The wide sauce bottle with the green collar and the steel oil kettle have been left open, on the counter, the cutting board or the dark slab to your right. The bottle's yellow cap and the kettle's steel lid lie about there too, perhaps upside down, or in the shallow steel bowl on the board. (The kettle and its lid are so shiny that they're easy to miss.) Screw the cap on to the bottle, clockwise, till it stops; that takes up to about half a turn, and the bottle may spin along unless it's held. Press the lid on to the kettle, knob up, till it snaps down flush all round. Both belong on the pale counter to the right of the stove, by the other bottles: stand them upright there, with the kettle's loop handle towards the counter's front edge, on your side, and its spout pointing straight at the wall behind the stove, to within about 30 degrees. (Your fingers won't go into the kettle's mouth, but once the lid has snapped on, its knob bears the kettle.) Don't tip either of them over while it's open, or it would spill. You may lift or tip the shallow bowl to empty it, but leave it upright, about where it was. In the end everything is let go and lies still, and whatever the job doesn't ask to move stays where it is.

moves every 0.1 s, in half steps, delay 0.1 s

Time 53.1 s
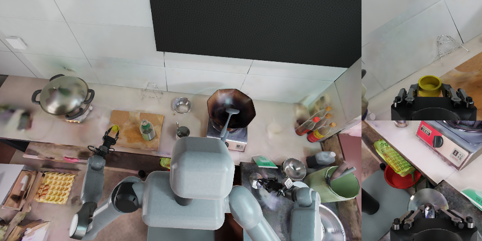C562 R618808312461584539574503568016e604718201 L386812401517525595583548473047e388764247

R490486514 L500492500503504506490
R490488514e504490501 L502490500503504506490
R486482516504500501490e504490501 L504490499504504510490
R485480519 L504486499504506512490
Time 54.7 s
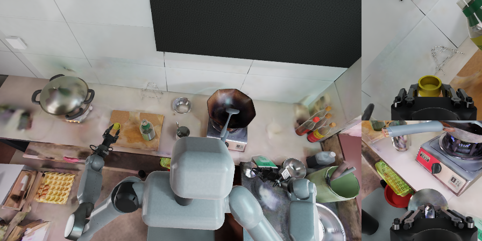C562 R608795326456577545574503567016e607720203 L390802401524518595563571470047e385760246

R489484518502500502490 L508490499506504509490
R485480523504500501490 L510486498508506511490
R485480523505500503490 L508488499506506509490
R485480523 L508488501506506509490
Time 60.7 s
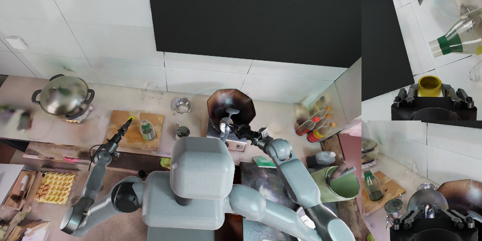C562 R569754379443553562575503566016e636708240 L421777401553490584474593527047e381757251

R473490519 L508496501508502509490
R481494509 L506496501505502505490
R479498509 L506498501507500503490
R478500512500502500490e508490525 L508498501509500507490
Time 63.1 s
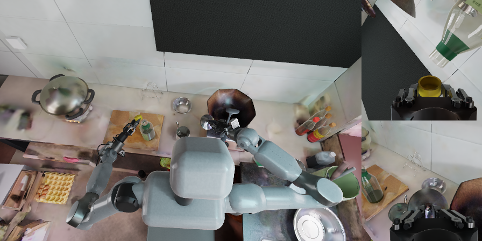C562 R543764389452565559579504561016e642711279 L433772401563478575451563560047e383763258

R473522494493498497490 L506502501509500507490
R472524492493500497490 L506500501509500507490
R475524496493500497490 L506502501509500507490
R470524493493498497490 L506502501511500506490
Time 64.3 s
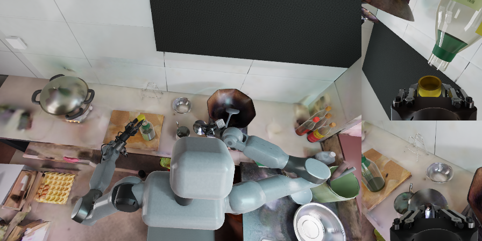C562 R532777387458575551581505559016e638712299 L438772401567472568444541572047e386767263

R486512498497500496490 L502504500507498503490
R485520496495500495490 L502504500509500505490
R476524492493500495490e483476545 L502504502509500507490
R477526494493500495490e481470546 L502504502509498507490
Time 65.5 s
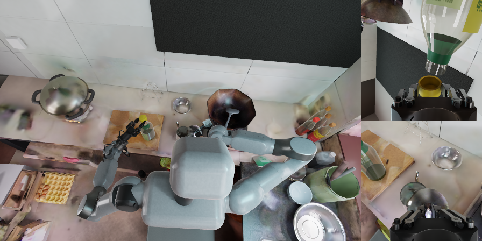C562 R523787384466584543582504558016e628703320 L441773400570467563440520577047e389772267

R483522493493500497490e473468535 L500504502509498505490e523522504
R487518494495500497490e473462531 L502506502509500503490e527524504
R489512498497498494490 L496502503507498503490
R489512498497500494490 L494502503507498503490
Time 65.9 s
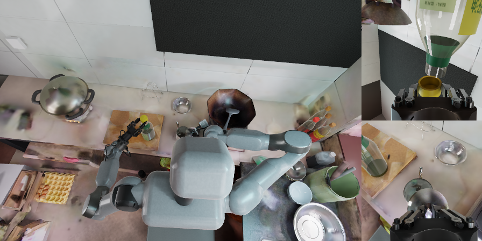C562 R520792383468586539582504557016e623699326 L442774400571465561439513578047e394776268

R489512498495500497490 L496502503507498503490e523518502
R489512496e479476520 L498504502e529522502
R491512495498500498490e479472520 L496502503504498501490
R493508497497500496490 L494502501
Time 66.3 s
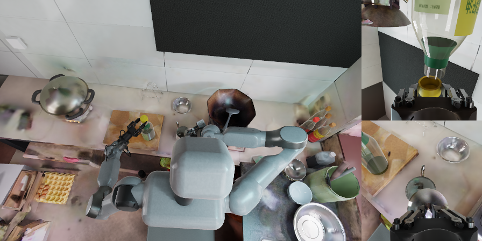C562 R518794382470588538582504557016e620697330 L442774400571464560438509578047e397778268

R492506499 L496502503504498501490
R494506499497500496490 Le525518504
R493508497e480480515 L498502500504500501490e529522503
R491508497e480478515 L494500501
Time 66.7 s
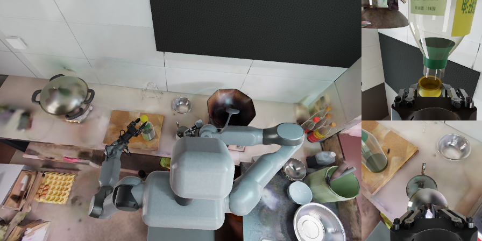C562 R517795382471589536582503557016e617694333 L442774400572464559438506578047e399780269

R496508499498500498490 L494502503504498501490
R496508499 L498502502504498501490
R494508499497500496490 L498504502504498501490e523514504
R493508495e480486515 Le525516504
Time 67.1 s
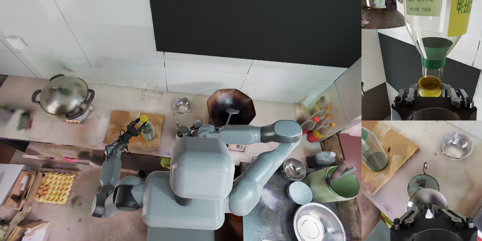C562 R516796381473590535582503557016e614692335 L442774400572463559438503578047e401782270

R491508495498500498490 L496502503504498501490
R494506499
R496504501
hold
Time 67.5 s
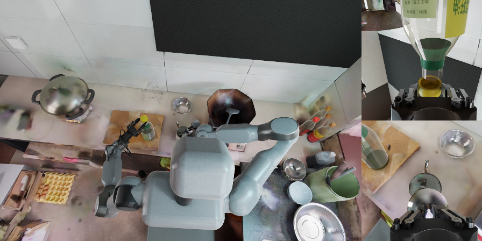C562 R514798381474590534582503557016e611690337 L442775400572462558437500578047e404783270

Re494492503
Re494492503
hold
hold
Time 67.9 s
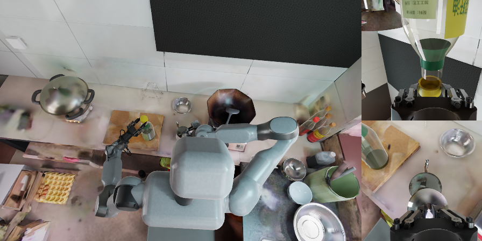C562 R514798381474590534582503556016e610689338 L442775400572462558437500578047e404783270

hold
R491502509 L500502500
R485504519498500500490 L498504500
R481504523 L498506500
R481504523 L498508500
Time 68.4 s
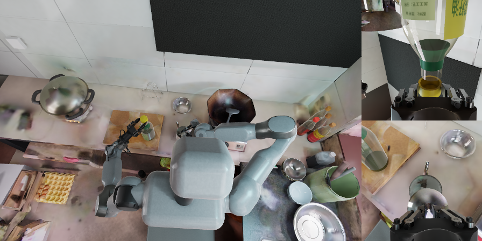C562 R512798384474591533583503556017e608689339 L441776400572462558437500578047e405784271

R481504521e471486519 L498508500e517510505
R481506521e469482519 L498508500e519510505
R484504525 L496504503
R485508523 L496506503
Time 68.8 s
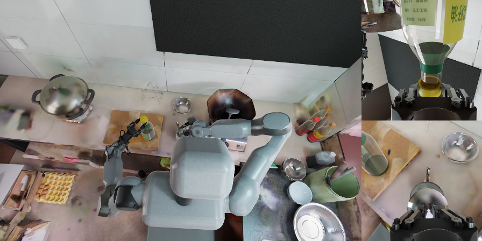C562 R509799388473591533583504556017e604688342 L441777400572462558437500578047e407785271

R485514519 L500508500
R484518517 L500508500
R486516514 L502508500
R488514514e476494512 L502508500
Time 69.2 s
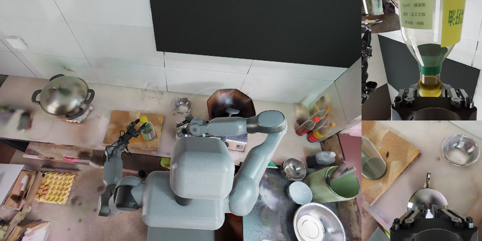C562 R506802392474591533583503556017e599688345 L441778400572462558437500578047e407785272

R489508510e479488509 L502506500
R499510504 L502508500
R500514500 L502512500e513508506
R502514500 L502512500e513508506
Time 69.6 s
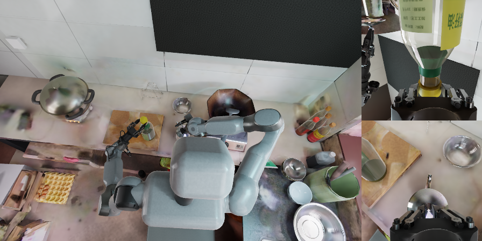C562 R505804394474590533583503556017e597688347 L441780400572462558437500578047e408786272

R500512498 L498510500
R500512500 L500514500
R502512498 L502512500
R503514495498500498490 L502512500
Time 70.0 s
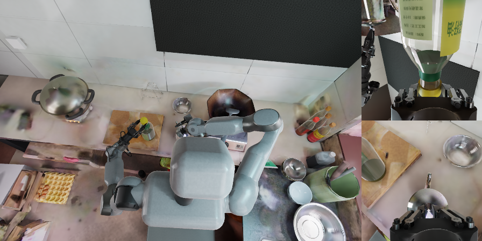C562 R505805394473590534583503556017e596689347 L441781400572462558437500578047e409786273

R505516491e490496504 L502512500
R505518491 L502512500
R505512493 L502508500
R506516489495500497490 L502508500
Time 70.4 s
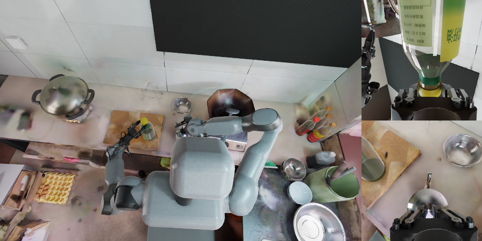C562 R505806394473590534583503556017e595688347 L441783400572462558437500578047e410787273

R508518487495500497490 L502510498
R508520487 L504510497498502500490
R510520484 L504506497
R510518484 L502502500
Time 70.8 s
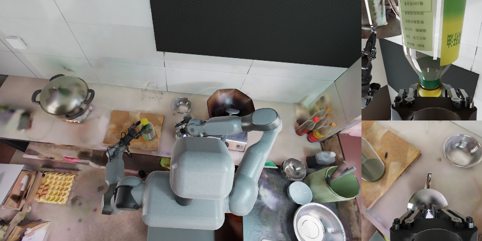C562 R504806394474590534583503556017e595688348 L441785400572462558437500578047e410787274

R508516487
R508512489
R506508489
R507506491
R505502493498498500490
R503502495
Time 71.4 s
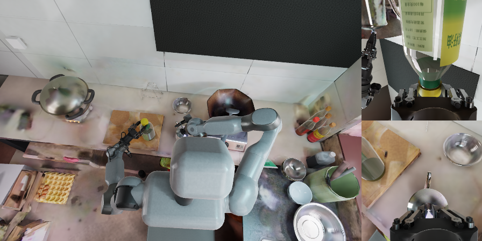C562 R505806394474591533582504556017e595688348 L441785400572463558437501578047e410787274

R504502497
R504502497e494492501
R504502497
R504502497
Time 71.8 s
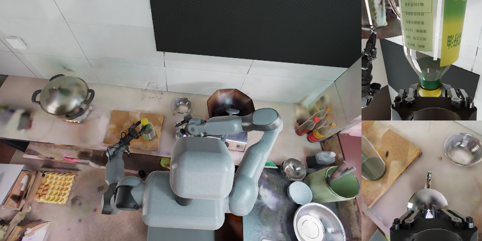C562 R505806394473591532582504557017e595687347 L441785400572463558438501578047e410787274

hold
hold
hold
R502502498500500500518 L500500500500500500516
R500502498500500500518 L500500500500500500516
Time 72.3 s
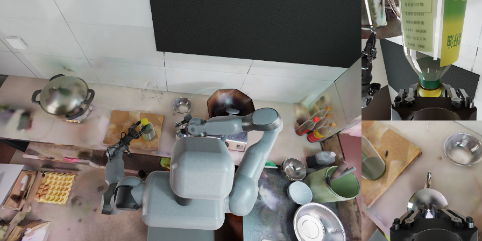C562 R505806394473591532582504557017e595687347 L441785400572463558438501578047e410787274

R500500500500500500516 L500500500500500500513
R498498502502500500505
hold
hold
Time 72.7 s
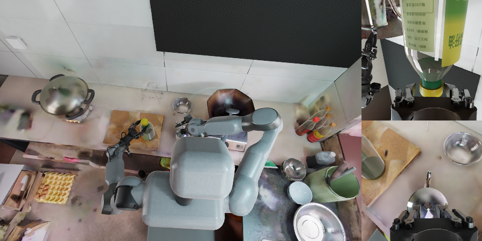C562 R505807393474591533582504557034e595687347 L441785400572463558438501578061e410787274

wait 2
R505494491498500498500 L500500500498500502500
R509488482495498497500 L500502500495502507500
R511482478 L502502498495504509500
R512482484498498498500 L502502498495502507500
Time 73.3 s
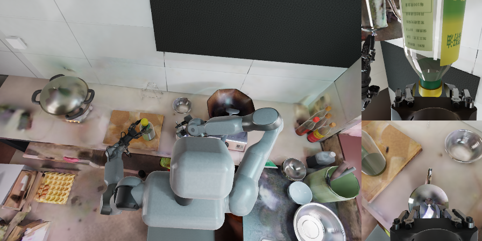C562 R506805391475592531582503557034e595686347 L441785400574466558438500579061e408786273

R513494480495498497500 L504506497493504509500
R515500479 L506508497492506513500
R516504473495498497500 L502506500492506513500
R518506475495498497500e499480492 L506508497492506513500
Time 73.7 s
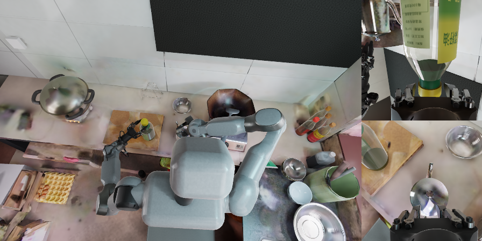C562 R509805386476593527581503559034e597683345 L441786401578476557441500581061e404783272

R512504484e495478495 L504506497493504509500
R512508484 L504504497493504509500
R511512480498500498500 L506508499492504511500
R517516477 L504506499492504513500
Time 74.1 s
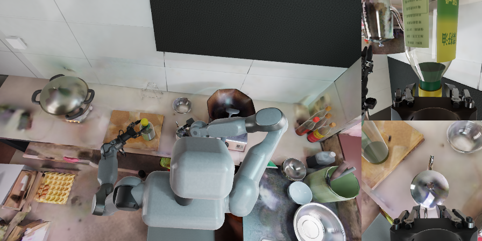C562 R511806383477594526581503559034e597681344 L441788401581483557443500582061e400781272

R517516477496500499500 L506506497492506513500e464474500
R513512482 L504506497493504509500e470478501
R506518489 L506506497493504509500
R505526491 L507510495492506513500
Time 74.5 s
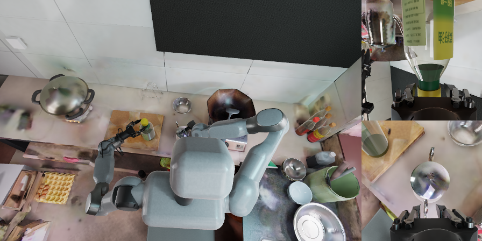C562 R513808379478594525580503559034e598682344 L441789401583493555445499583061e394777272

R506532489 L504508497490506516500
R504530489e489508510 L504506499490506514500
R501528496e487508510 L506506497492506511500
R498526502 L504504499494506511500
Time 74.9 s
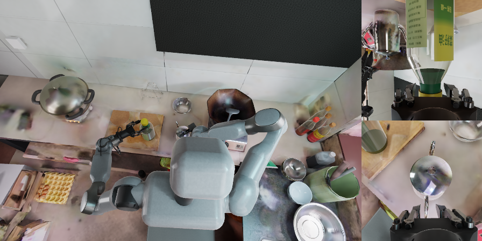C562 R513814378478594525580504559034e597685345 L442791401586506551448500586061e390773273

R497524505 L504504499494504511500
R496522503 L504504499495504509500
R499520504 L506504497495504509500
R499518504 L504506497495504507500
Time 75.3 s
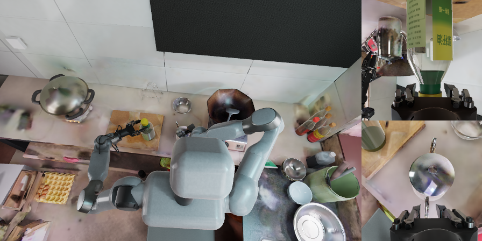C562 R513818379478594525580504559034e595687347 L442792401586514549451501587061e387770274

R498514502 L502500500497502505500
R498514502
R498514502
R500512502 L504502499
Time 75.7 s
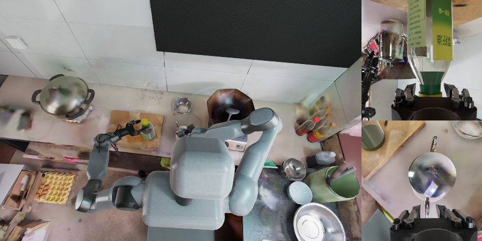C562 R512820379478594525580504559034e594689348 L442792401586516548451501587061e386769275

R498512502 L504502499
R499512504
R500512502
R500510502
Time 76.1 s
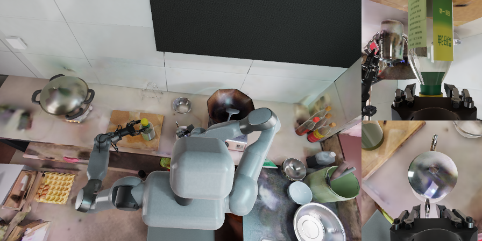C562 R512822380478594525580504559034e593690349 L442792401586516548451501587061e386769275

R498512502
R498512502
R498512502
R498512502
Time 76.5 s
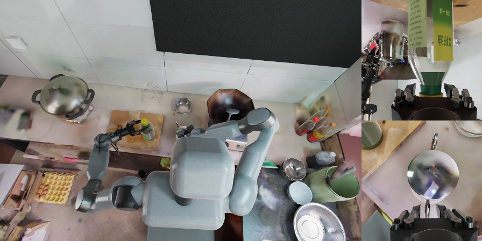C562 R512824380478594525580504559034e592691350 L443792401586516548451501587061e386769275

R499512504
R500508502
R502504500
hold
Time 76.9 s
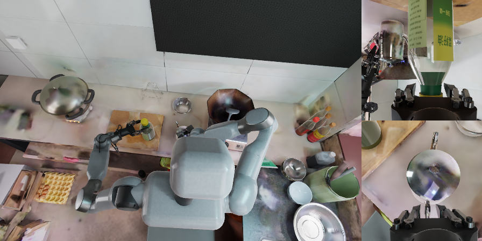C562 R511825381478594525580504559034e591692350 L443792401586516548451501587061e386769275

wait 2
R500502500500500498466 L500500500500500500460
R500502500500500498466 L500500500500500500460
R500502500500498500478 L500500500500500500460
R500500500500500500490 L500500498500502500460
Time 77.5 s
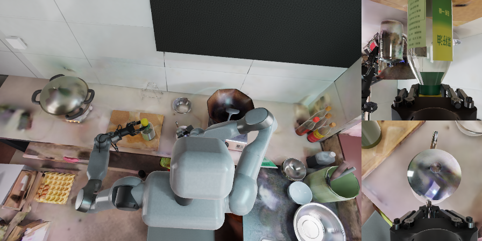C562 R511826381478594525580503560011e591692350 L442792401586516548451501587043e386769275

R502500502500500500490 L500500498500502500460
R502500500500500500490 L500502498500500500460
R500488500
R500476500
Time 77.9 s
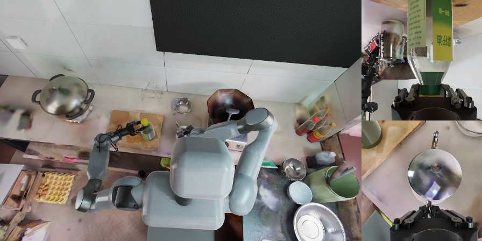C562 R511826381478595524580503560011e591692350 L443792401586516548452501587043e386769275

R499466504
R495466509
R495466509
R497464509
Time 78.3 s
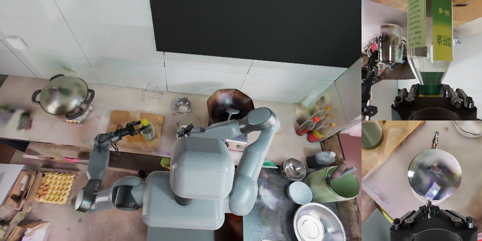C562 R512821380479595523580503559011e593689349 L443792401586516548451501587043e386769275

R496460511
R496460511
R495460509
R498462511
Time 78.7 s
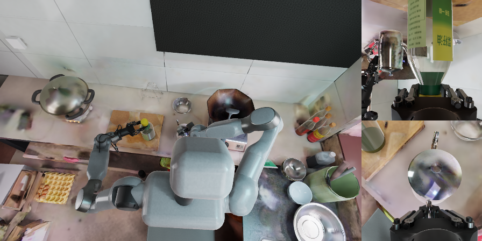C562 R512815380479595523580503559011e594685347 L442792401586516548451501587043e386769275

R498462511
R495470509
R498470512
R502468514
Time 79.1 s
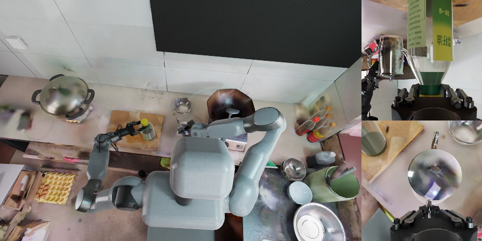C562 R513810381479595523580503559011e596682345 L442792401586516548451501587043e386769275

R503464518
R501464518503498504490
R503464518e501464484
R505464519e497460484
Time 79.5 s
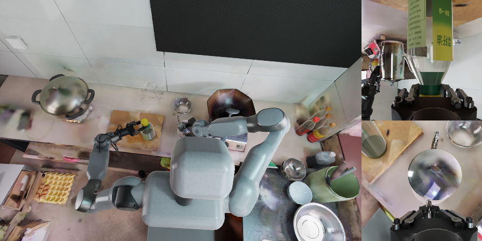C562 R514805382478595523580504560011e598679343 L442792401586516548451501587043e386769275

R507464521
R502474514
R503472516
R503468516504500501490e497468484
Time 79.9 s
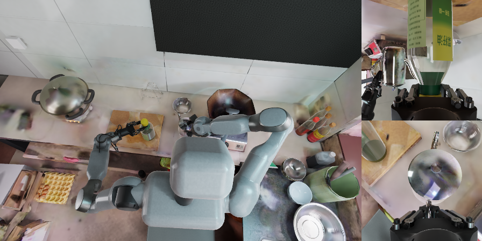C562 R516800384478595523580504560011e598673340 L442792401586516548451501587043e386769275

R503464520e495462483
R507464517
R506466513
R505464517
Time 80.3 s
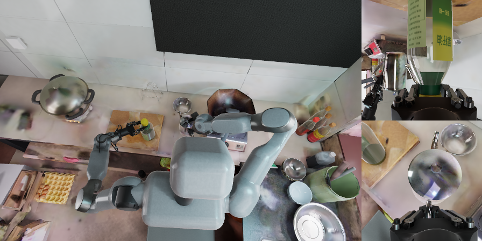C562 R517795386477594524580504560011e597668337 L442792401586516548451501587043e386769275

R503464520e493464479
R501470516e485462482
R512442524506500501490 L502474500
R519410531507502503490 L504448499500502500490
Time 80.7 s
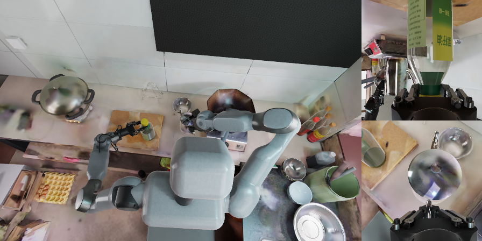C562 R518790388477594524580504560011e597663334 L442792401586517548451501587043e385769275

R514418534507506503490e503448453 L512448500504504499490
R504442528507504503490e486452466 L515452508508506499490
R507462517504502499490 L517462507508506499490
R506464515 L515464508508506497490
